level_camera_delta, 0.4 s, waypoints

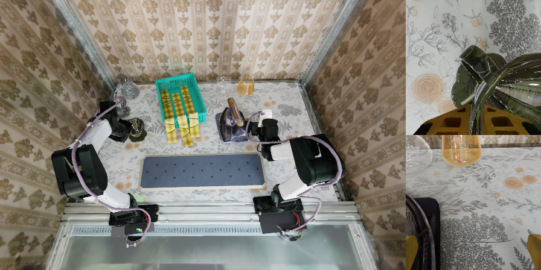R 257 782 526, 1 41 91, 100 -1 -1, 93. L -382 776 461, -4 93 37, 45 -32 83, 5. Camera 852, -2 87 50, 100 3 0

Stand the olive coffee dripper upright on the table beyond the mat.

R500500500 L501509513508503499495
